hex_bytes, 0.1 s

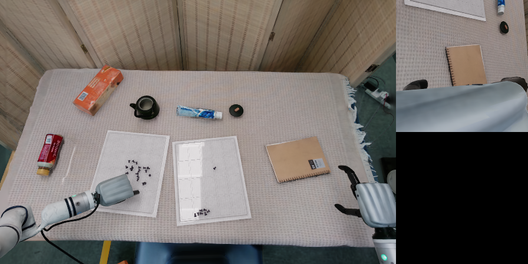R 402 679 132, -43 77 48, 3 -52 86, 103, tips -17 69 145, -20 159 147, -29 79 93, -42 84 75, -56 85 63. L -270 856 137, 11 98 -18, 89 -2 45, 15, tips 6 99 113, 25 117 142, 24 81 82, 39 86 72, 57 83 68. Camera 875, -2 91 42, 100 2 0

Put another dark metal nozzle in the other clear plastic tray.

80080080080080080000080080080080080080080080080080080080080080080080B7FE826800800800C8E800800800800800800800800800800800800800800800
